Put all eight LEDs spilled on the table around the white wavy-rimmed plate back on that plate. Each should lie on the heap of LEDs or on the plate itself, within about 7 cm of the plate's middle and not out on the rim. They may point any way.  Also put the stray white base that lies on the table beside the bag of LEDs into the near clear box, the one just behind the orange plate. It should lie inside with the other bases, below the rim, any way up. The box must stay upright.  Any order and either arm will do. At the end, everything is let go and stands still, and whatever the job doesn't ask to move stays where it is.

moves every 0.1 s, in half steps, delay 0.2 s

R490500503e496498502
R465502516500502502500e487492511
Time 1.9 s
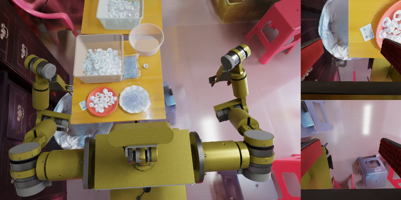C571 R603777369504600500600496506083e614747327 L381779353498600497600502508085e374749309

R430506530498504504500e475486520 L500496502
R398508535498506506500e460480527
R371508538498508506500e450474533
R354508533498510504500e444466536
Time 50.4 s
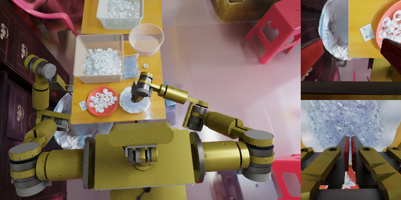C571 R476809357475597500529507405003e565742326 L381779353498600497600502508085e374749309

R500506498500500498515
R502500500500500498515
R504486498500500500511
R506478494
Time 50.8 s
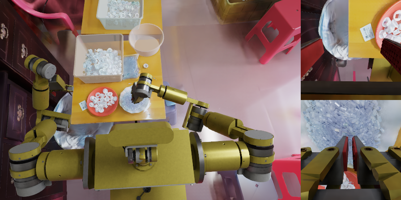C571 R476811356476597500529507404014e565742326 L381779353498600497600502508085e374749309

R506474494
R508474495
R508476495
R506482496
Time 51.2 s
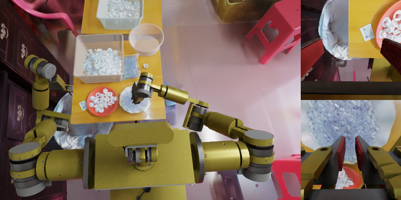C571 R478806355476597500529507405016e565742326 L381779353498600497600502508085e374749309

R506480496
R506476494
R506474494
R508474495
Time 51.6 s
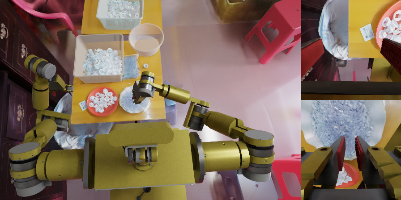C571 R479801354476597500529507405016e566742327 L381779353498600497600502508085e374749309

R508476495
R506476494
R506476494
R504486496
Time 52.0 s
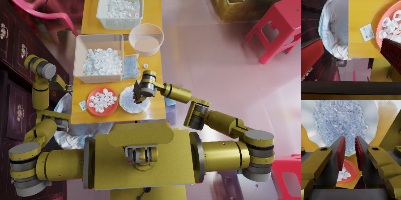C571 R481796352476597500529507405016e567741328 L381779353498600497600502508085e374749309

Re508496507
Re506496506
hold
hold
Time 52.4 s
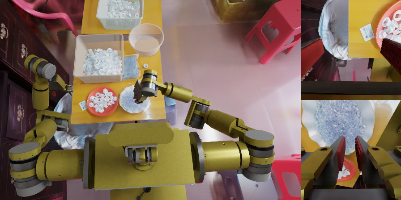C571 R482794352477597500529507405016e567740328 L381779353498600497600502508085e374749309

hold
R510512495498508498500e501510492
R536542476495526490500e498538466
R563570452491544481500e494564435
R579578431491556477500e492574413
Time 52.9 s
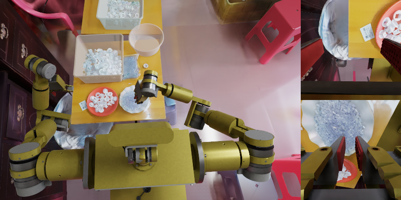C571 R486798351480598501519505402016e567745324 L381779353498600497600502508085e374749309

R583572421492560475500e492570403
R571554426493552480500e492554413
R543530449495534488500e496532444
R516512477498512496500e499512478
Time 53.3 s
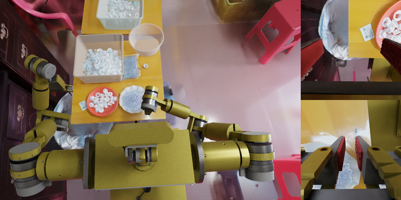C571 R503812336498600500476500403016e566757309 L381779353498600497600502508085e374749309

R502502496
hold
hold
hold
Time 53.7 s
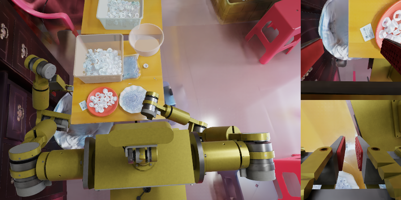C571 R505814333500600500471500404016e565759304 L381779353498600497600502508085e374749309

R496502504
R492504507
R492504507
R493502508
R496502506
R496504506
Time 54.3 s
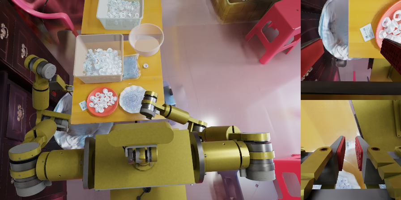C571 R504815335500600500471500404016e565759305 L381779353498600497600502508085e374749309

R494502506e507494516
R494502506e507492516
R498502506
R498502504
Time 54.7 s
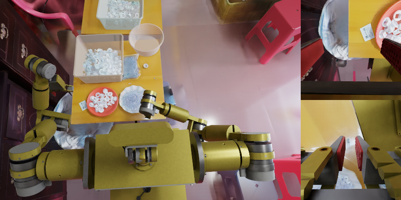C571 R502815336500600500471500404016e565757307 L381779353498600497600502508085e374749309

R498502504
R498502502
R500504500
R500504500
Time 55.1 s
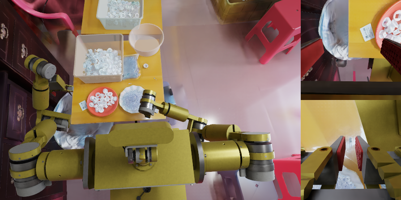C571 R502816337500600500470500404016e565757308 L381779353498600497600502508085e374749309

R498504500
R500504500e507498508
R502504500e509500509
R502506502
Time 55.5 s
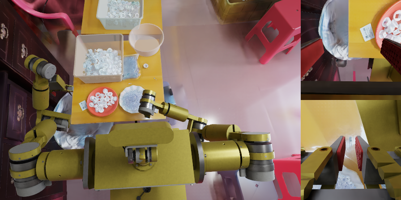C571 R502817336500600499470500404016e565757308 L381779353498600497600502508085e374749309

R500506500
R500504500
hold
hold
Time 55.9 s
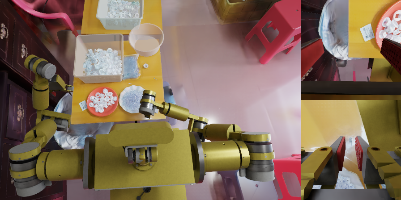C571 R502817337500600500470500404016e566757309 L381779353498600497600502508085e374749309

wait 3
R500508498
R500514498498500502500
R500514500
R502512500
R502508500
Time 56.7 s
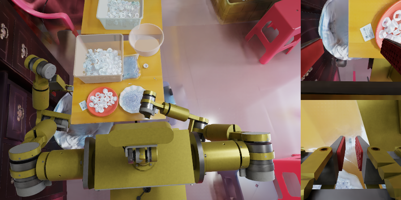C571 R502820337499600499470499405016e567757309 L381779353498600497600502508085e374749309

R500506500
R500502500500500500495
R500500500500500500495
R500502500500498500495
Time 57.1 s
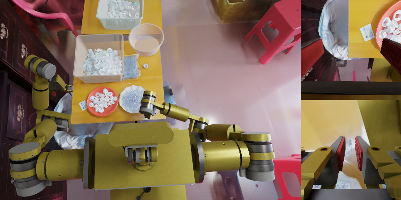C571 R502820337499600499470499405015e568758309 L381779353498600497600502508085e374749309

R500502500500500500495
R500500498500500500495
R500500496500500500495
hold
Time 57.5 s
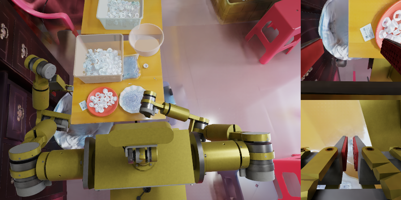C571 R502821337499600500470499405004e568758309 L381779353498600497600502508085e374749309

hold
hold
R500492500500500500507
R500482500
R500476500
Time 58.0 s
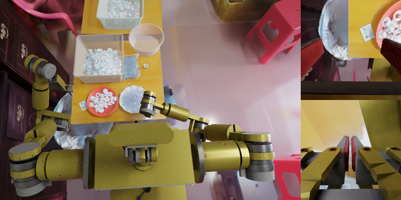C571 R502820337500600499470499404003e567758309 L381779353498600497600502508085e374749309

R498474500
R498472502
R500472502
R498472502
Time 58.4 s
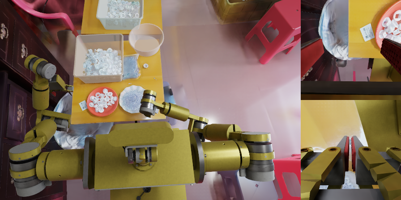C571 R502815336500600499471499404003e566757309 L381779353498600497600502508085e374749309

R498472502
R498484500
R500496500
Re503496510
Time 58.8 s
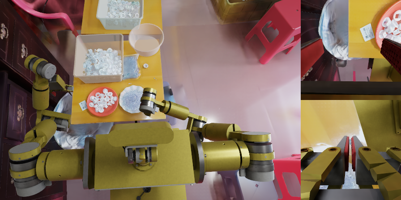C571 R502810337500600499471499404003e565755310 L381779353498600497600502508085e374749309

Re503494510
hold
hold
hold
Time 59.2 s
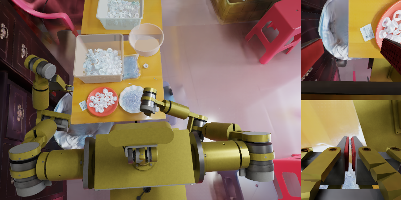C571 R502810336500600499471499404003e565754312 L381779353498600497600502508085e374749309

hold
R487500511500500502500e497490512
R455502539499504508500e498472536
R423498573501510516500e498450560
R410488596503516522500e499436570
R411478602502520524500e500430568
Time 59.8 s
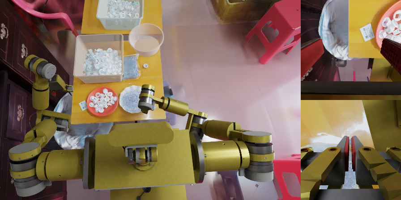C571 R492810345492600499468497405003e565749318 L381779353498600497600502508085e374749309

R428472594501518522500e500436556
R458478563501512514500e500458534
R488490527500506504500e499484512
R500498504
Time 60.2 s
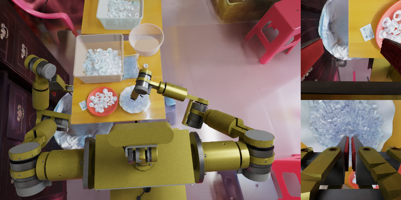C571 R475805363476597502457491410003e564738329 L381779353498600497600502508085e374749309

hold
hold
hold
R500508500
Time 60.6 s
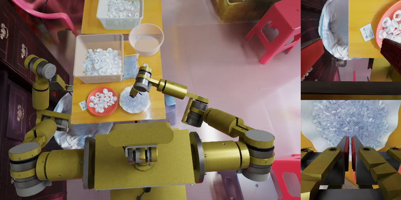C571 R476805363476597502456491411003e564736330 L381779353498600497600502508085e374749309

R500516500
R502520500
R502520500
R500518500
R500518500
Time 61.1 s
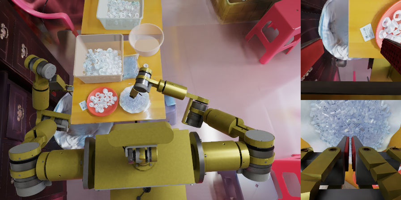C571 R476809363476597501456490411003e564737329 L381779353498600497600502508085e374749309

R500508500500500500515
R500500500500500500515
R504488504502500500511e500504496
R508478507e502502500
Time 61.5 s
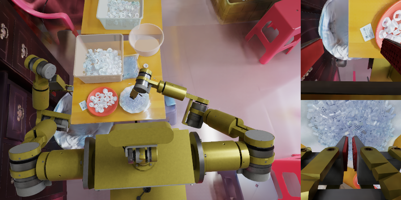C571 R476811363476597501456490411014e564738329 L381779353498600497600502508085e374749309

R506476506
R505476508
R505474508
R505474508
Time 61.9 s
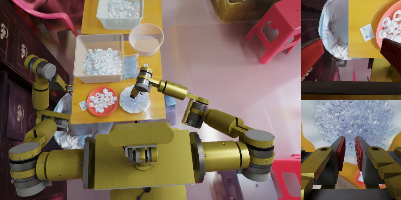C571 R477806365476597502456491411016e565737330 L381779353498600497600502508085e374749309

R505478508
R504488504
hold
hold
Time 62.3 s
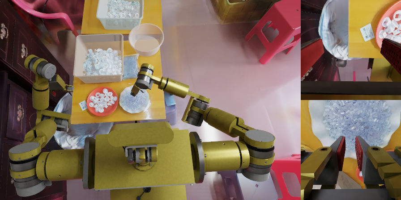C571 R478802366476597502456491411016e565735331 L381779353498600497600502508085e374749309

hold
R511508517500502498500e504494506
R540526557501506492500e509482517
R580542601501512486500e514466529
R608546625501518484500e520456535
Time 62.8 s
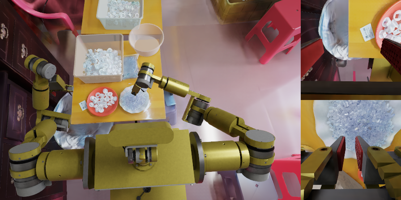C571 R482804372479598503454493412016e566733333 L381779353498600497600502508085e374749309

R622540626501518484500e520452535
R612526603501516488500e516456529
R572512563501512492500e513472519
R529504524500506496500e504486506
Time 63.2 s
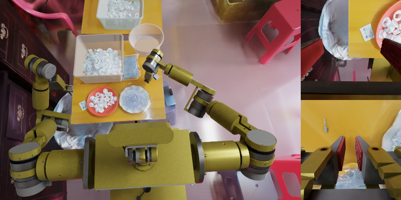C571 R506813397490599505443499418016e569725339 L381779353498600497600502508085e374749309

R504498504
hold
hold
hold
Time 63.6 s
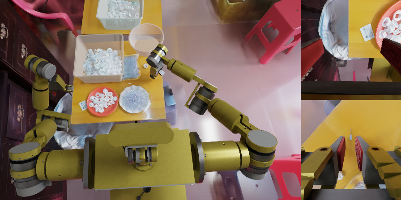C571 R510814400492600506441500419016e570722340 L381779353498600497600502508085e374749309

R496512502
R492522501
R496524502
R498526502
R498516500
R500506500
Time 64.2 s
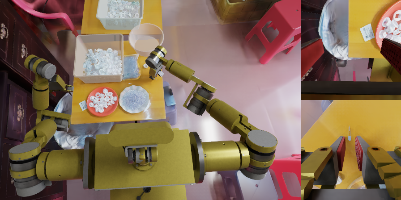C571 R509819401492600506441500420016e568722340 L381779353498600497600502508085e374749309

R500506500
R498506500
R500504500
R500502500
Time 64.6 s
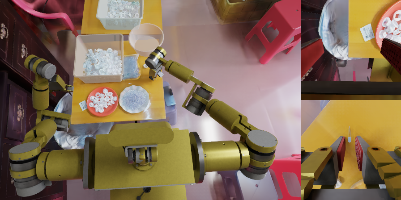C571 R509820401492600506441500420016e567721340 L381779353498600497600502508085e374749309

R500504500
R500502500500500502495
R500500500500500502495
R502502500500500500495
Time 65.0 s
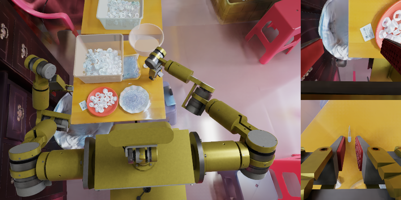C571 R508820401492599506442500419015e566721340 L381779353498600497600502508085e374749309

R500502500500500500495
R500500500500500500495
R500500500500500500495
hold
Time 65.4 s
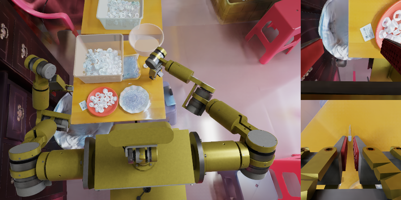C571 R508821401491599506442500419003e567722340 L381779353498600497600502508085e374749309

hold
hold
R504488500500500500507
R506476498
R506476500
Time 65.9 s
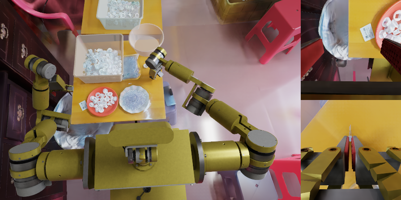C571 R509820401491599506442500419003e568722340 L381779353498600497600502508085e374749309

R506478500
R506474500
R506474500
R506474500
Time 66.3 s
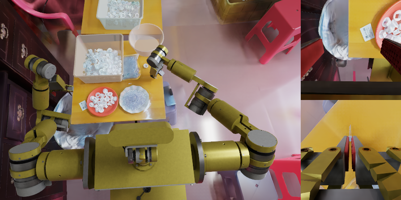C571 R510814401491599506441499419003e571723341 L381779353498600497600502508085e374749309

R506474500
R506478500
R506478500
R506474500
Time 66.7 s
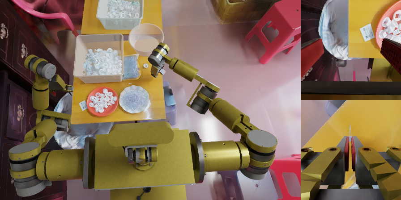C571 R511809400491599506442500419003e573723342 L381779353498600497600502508085e374749309

R506474500
R506474500
R506474500e513486511
R506478500e511486509
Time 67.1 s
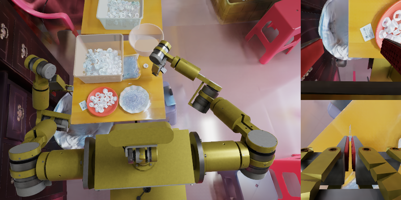C571 R513804400491599506442499419003e575722343 L381779353498600497600502508085e374749309

R506490502
hold
hold
hold
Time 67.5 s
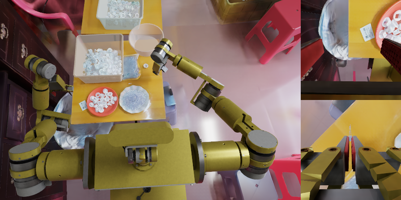C571 R513801400491599506441499419003e577722343 L381779353498600497600502508085e374749309

R475510480e491512491
R414536428501498508500e472548470
R350550368501496518500e460586443
R323540330498496526500e451594425
R334512333496498530500e455582423
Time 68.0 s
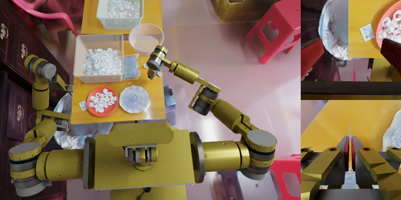C571 R496807385485599507441496419003e573730337 L381779353498600497600502508085e374749309

R393496385495500522500e469552446
R459496453497500508500e487518479
R493500492
hold
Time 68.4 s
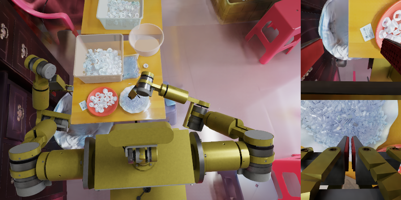C571 R472808361470595504443486419003e566742326 L381779353498600497600502508085e374749309

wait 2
R500504500
R500508498
R500508500
R500510500
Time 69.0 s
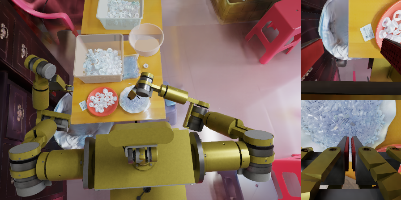C571 R472808361470595505443486419003e566742326 L381779353498600497600502508085e374749309

R500508500
R500508500
R500506500
R500500500498500500515
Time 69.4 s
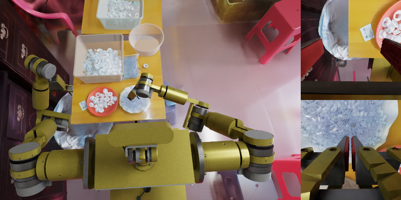C571 R472810361470595505443486419003e566743325 L381779353498600497600502508085e374749309

R500498500500500500515
R500494500500500500512
R500490500
R502488500
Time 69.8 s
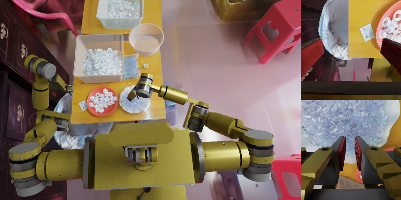C571 R472810361470595504443486419016e566743326 L381779353498600497600502508085e374749309

R500486500
R498492500
hold
hold
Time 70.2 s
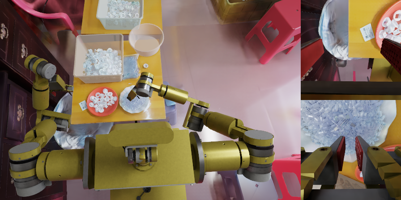C571 R472808361470595504443486419016e566742326 L381779353498600497600502508085e374749309

hold
R518498503e510502503
R563498512499500492500e529506510
R621494524497500482500e551504519
R660482530495500478500e571504525
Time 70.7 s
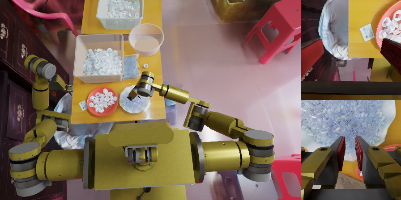C571 R478808362473596503442487419016e570743327 L381779353498600497600502508085e374749309

R684472530496500476500e583502525
R689464526498498476500e585500524
R675460521497498478500e579496519
R639462513499500482500e563494514
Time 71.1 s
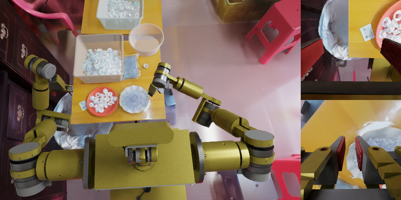C571 R517802367491600500442495419016e584743332 L381779353498600497600502508085e374749309

R584474507501500490500e540496507
R530490504e514498503
R506500500
R500500500
